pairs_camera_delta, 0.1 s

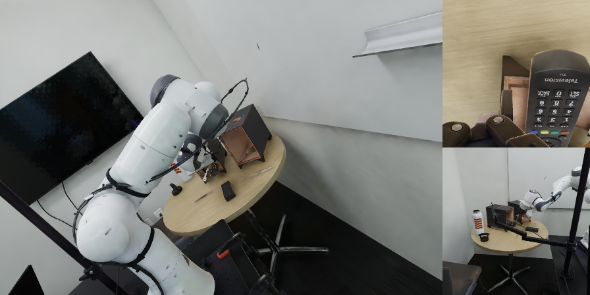R -53 105 1294, 46 48 74, -84 51 19, 67. Camera 579, -54 -77 -34

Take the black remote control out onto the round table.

position x=+11 y=+13 z=+22 rotation rx=+0.3 ry=-1.4 rz=-0.6 grip=-1
